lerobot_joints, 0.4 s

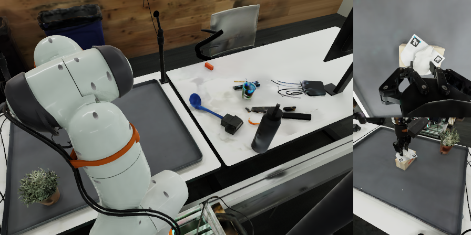R joints 20 16 -10 -126 4 143 103, 549 96 81, 0 0 -100, 99 -10 0, 51. Camera -210 -4 880, 62 -26 -74, -39 -92 -1
{"j1.pos": 20.3, "j2.pos": 15.9, "j3.pos": -10.3, "j4.pos": -126.0, "j5.pos": 3.7, "j6.pos": 142.6, "j7.pos": 102.6, "grip.pos": 57}

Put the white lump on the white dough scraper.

{"j1.pos": 20.8, "j2.pos": 16.0, "j3.pos": -10.5, "j4.pos": -125.9, "j5.pos": 3.8, "j6.pos": 142.6, "j7.pos": 104.4, "grip.pos": 13}
